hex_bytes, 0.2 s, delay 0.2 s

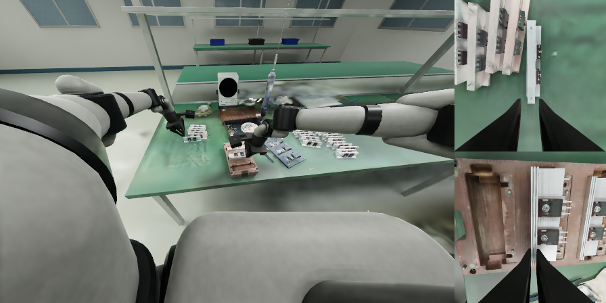R 94 414 383, -23 97 11, -18 -15 97, 5. L -236 421 543, 26 97 3, 13 0 -99, 19. Base. Camera 475, 0 72 70, 100 0 0

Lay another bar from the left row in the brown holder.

7F980D80B8FD795822FFF800800800800800800C85800800800
